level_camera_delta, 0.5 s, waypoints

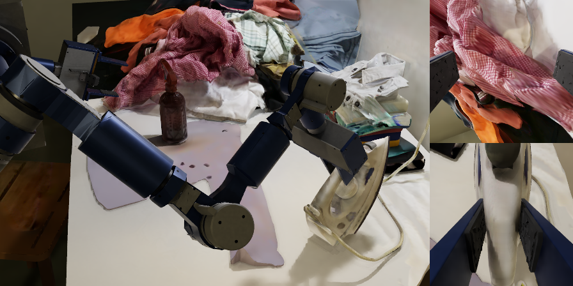R 254 677 1016, 41 84 35, 64 1 -77, 26. L -275 709 1548, 82 36 44, -34 93 -14, 86. Camera 842, 0 51 86, 100 0 0

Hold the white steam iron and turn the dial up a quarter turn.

R390362595492460506474 L500500500500500500500
